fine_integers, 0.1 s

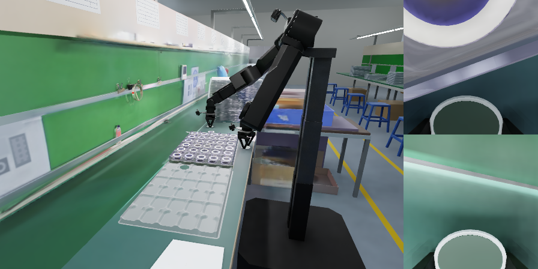R 483 -359 12, 1 0 -100, 21 -98 0, 46. L 198 -3 12, 1 0 -100, -33 -94 0, 45. Camera 113 1248 472, 25 -92 -31, -97 -26 0
48274,-35902,1215,-31208,-3388,-152,4571,19753,-291,1221,30958,-5267,124,4532

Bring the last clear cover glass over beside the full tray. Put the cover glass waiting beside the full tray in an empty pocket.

48089,-35624,2550,-31168,-3440,-167,4149,19648,-9,2390,31059,-5272,78,4242
